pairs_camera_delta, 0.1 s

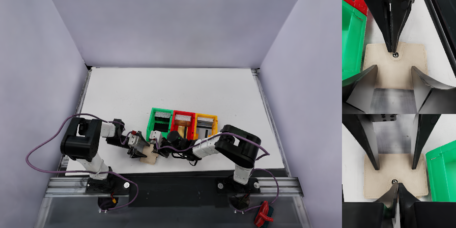R -85 186 961, -86 10 50, 21 -83 52, 0. L -126 185 966, 94 29 20, -15 85 -51, 54. Camera 957, 1 -52 -86

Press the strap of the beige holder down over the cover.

R: position x=-3 y=+5 z=+5 rotation rx=+0.6 ry=-0.1 rz=+0.1 | L: position x=-7 y=+11 z=+10 rotation rx=+0.4 ry=-3.3 rz=+3.2 grip=+1
